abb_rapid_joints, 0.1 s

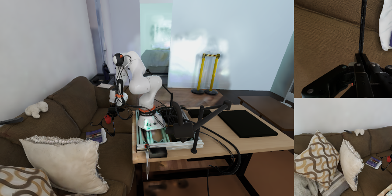R joints -63 51 4 -128 -48 186 65, 329 -352 146, 15 -1 -99, 97 21 15, 6. Camera 77 950 992, -8 -90 -43, -100 9 0
MoveAbsJ [-62.6,50.9,4.0,-127.6,-47.8,185.9,65.5], vmax, fine, tool0;
g_MoveTo 6.3;

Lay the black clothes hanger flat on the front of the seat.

MoveAbsJ [-71.5,53.2,8.6,-123.6,-48.3,182.5,59.8], vmax, fine, tool0;
g_MoveTo 0.1;
